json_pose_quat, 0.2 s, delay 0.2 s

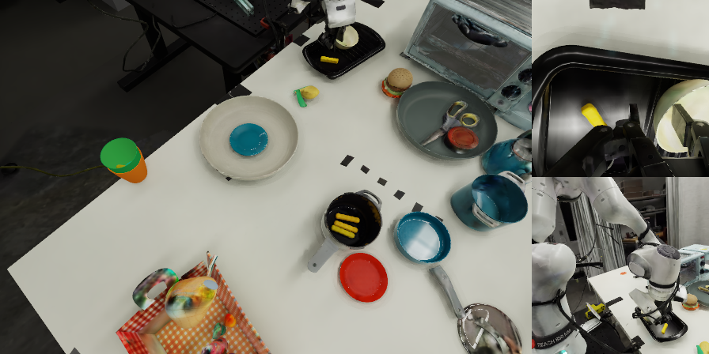R 362 -38 36, 0 31 -95, 1 95 31, 36. Camera 699 -755 654, -29 34 -89, 76 65 0
{"arm": {"position": [0.362, -0.038, 0.036], "rotation": [0.001, 0.005, 0.987, 0.159], "gripper": 0.036}}

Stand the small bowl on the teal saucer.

{"arm": {"position": [0.362, -0.038, 0.038], "rotation": [0.003, 0.007, 0.987, 0.162], "gripper": 0.035}}
